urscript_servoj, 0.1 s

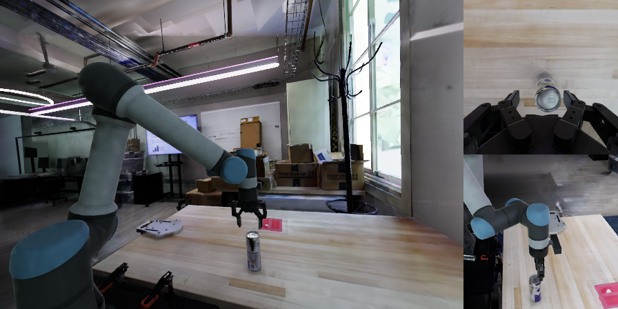R joints -236 -74 113 -128 -90 -56, 404 -357 162, 0 0 -100, 0 -100 0, 72. Camera -211 -498 473, 95 31 -4, 30 -95 -6
servoj([-4.1153, -1.2972, 1.9648, -2.2362, -1.5737, -0.9753])
rq_move(39)

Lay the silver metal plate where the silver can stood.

servoj([-3.9044, -1.2297, 1.9009, -2.2414, -1.5739, -0.7645])
rq_move(40)
